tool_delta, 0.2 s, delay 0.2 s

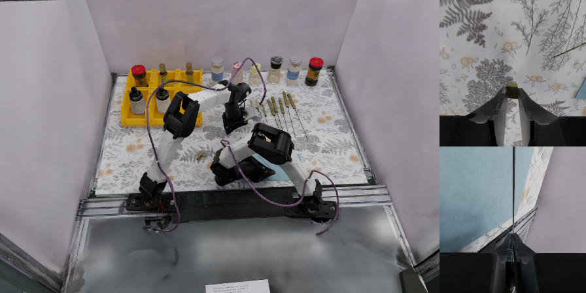R 204 1108 722, 75 43 50, 35 -90 26, 1. L 41 1105 930, 19 98 4, 13 1 -99, 13. Camera 1155, 0 79 61, 100 0 0

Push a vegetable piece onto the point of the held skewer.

R500500500500500500499 L514503497498505503497
